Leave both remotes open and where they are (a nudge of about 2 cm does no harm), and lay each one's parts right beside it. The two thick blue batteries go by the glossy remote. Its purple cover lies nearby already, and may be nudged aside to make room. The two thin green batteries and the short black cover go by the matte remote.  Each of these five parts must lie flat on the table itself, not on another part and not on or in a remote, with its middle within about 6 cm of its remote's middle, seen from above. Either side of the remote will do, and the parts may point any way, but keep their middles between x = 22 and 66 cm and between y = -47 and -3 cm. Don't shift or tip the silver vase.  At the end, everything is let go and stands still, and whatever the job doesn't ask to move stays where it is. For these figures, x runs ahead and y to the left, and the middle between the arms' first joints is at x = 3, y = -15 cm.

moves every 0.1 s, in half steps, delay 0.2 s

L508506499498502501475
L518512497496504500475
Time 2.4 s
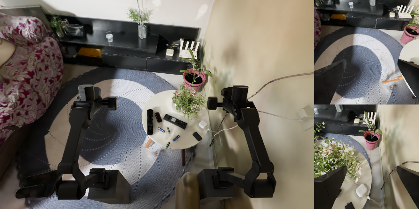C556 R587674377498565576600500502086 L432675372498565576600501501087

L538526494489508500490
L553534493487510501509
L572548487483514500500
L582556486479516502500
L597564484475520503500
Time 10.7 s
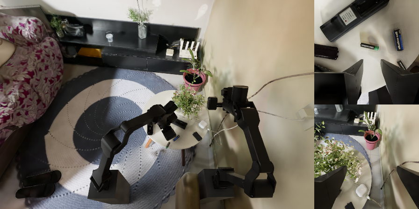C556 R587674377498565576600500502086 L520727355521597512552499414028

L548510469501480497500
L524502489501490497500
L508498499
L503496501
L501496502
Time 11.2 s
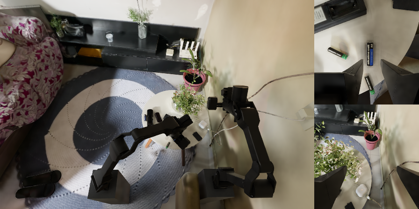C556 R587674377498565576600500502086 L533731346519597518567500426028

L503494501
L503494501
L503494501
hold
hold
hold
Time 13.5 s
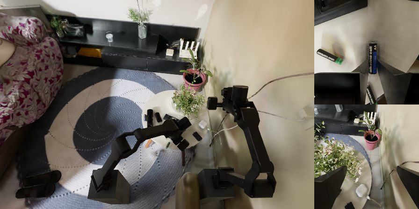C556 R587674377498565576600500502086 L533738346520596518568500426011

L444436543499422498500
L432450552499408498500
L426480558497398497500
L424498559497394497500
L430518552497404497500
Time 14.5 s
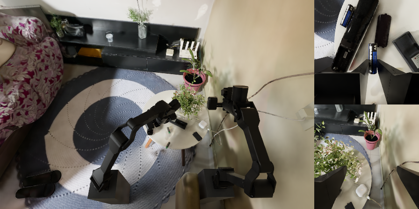C556 R587674377498565576600500502086 L506728367488597523588500548011

hold
hold
hold
hold
hold
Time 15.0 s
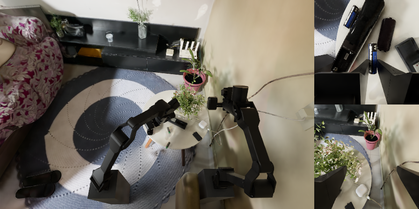C556 R587674377498565576600500502086 L505728368486596522585500552011

L500514500
L501528502
L502544499500498500500
L502548499
L500538500
L501530502
L501516502
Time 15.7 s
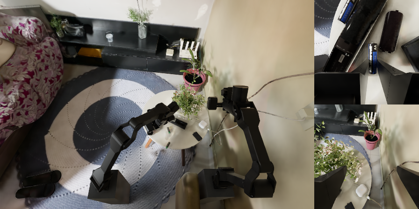C556 R587674377498565576600500502086 L505737368486596522585500553011

L500512500
L500508500500498500508
L499502498500500500508
L500502500499500498505
hold
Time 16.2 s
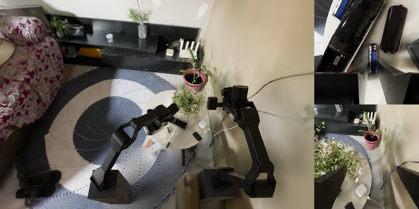C556 R587674377498565576600500502086 L505740368486596523585500553017

hold
hold
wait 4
R492512495494506500490 L497474499
R483524489485512501489 L497448499
R467548476474524504500 L480412497
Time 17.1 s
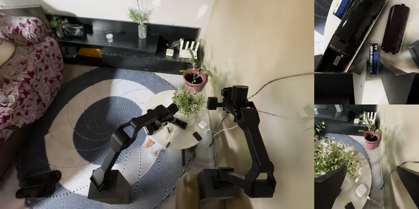C556 R587675376499566575600499502079 L505739368487597523585499553019

R456566468464534505505 L457392495
R447584456458546508500 L418406493501500502520
R445594452457552510500 L388426492501500502520
R451604450463556514500 L365470489501500502509
R455606449470556516500 L357498490
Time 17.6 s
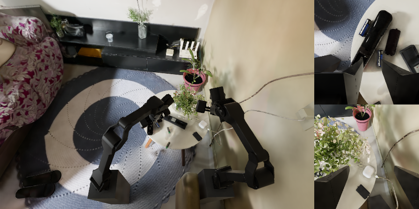C556 R577689369514583553597500474077 L494718367487597523585499553035

R470604449481556512500 L363514490
R481598451491556505500 L373512493
R490588457497548503500 L405512493
R495576465501542502500 L437508496
R500554477500530500500 L473504497
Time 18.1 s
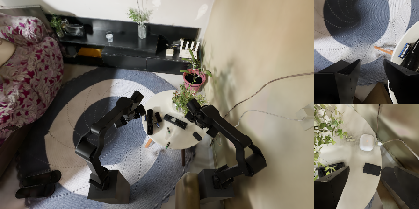C556 R568714356526593527573500432077 L461717365487597522585499553039

R500538483500520500500 L493500498
R499516492500510500500
R499506498
hold
hold
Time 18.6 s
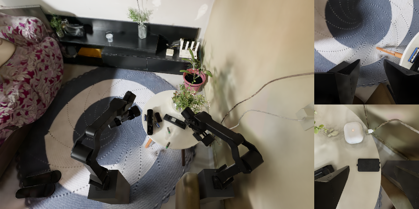C556 R568725351531593522559500419077 L455718364487597522585499553039

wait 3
R501512502
R499524503
R499538503501500502500
R498544505
R499548503
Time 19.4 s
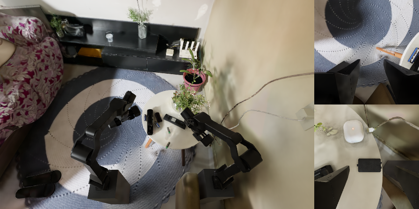C556 R568729351530593522559500419077 L455718364487597522585499553039

R499546503
R498536501
R500526500
R500518500
R502512499
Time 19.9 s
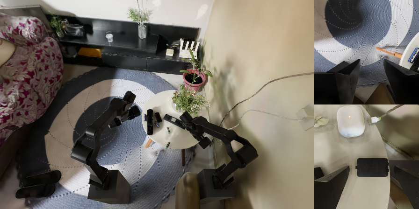C556 R568738352530593522558501419077 L455718364487597523585499553039

R501506497
R501506497
R501504497500500500475
R500504496500500500475
R503500492498500501487
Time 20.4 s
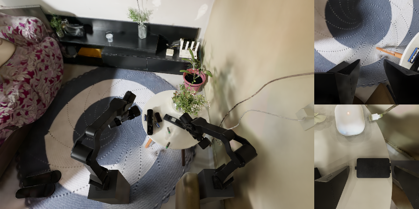C556 R568740352530593523559501419071 L455718364487597523585499553039

R500500496
R495490498500496500500
R486476503
R444458517500480500500
R411446530500464500500
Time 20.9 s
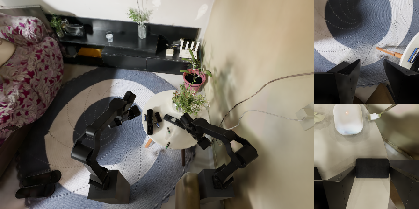C556 R567738352529593523559502420055 L455718364487597523585499553039

R382450539500454500500
R377460543502452499500
R400488536502462499500
R426510524500470500500
R465514514497484499500
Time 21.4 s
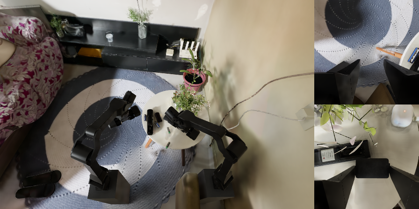C556 R541728361519593532584501446055 L455718364487597523585499553039

R489504504
hold
hold
hold
hold
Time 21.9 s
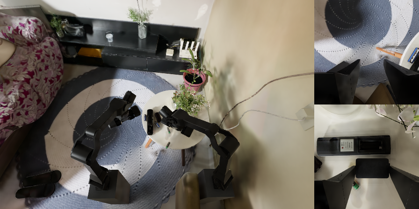C556 R536730362518593532587500451055 L455718364487597523585499553039

R498512501
R499524503502500499500
R499534503
R499538503
R501532502
R501524502
R500514500
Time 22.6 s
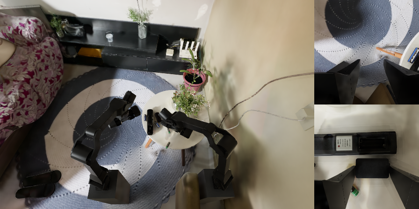C556 R536737363518593533587501451055 L455718364487597523585499553039

R501510497
R500502500500500500513
R500502500500500500513
R498500501501500502508
hold
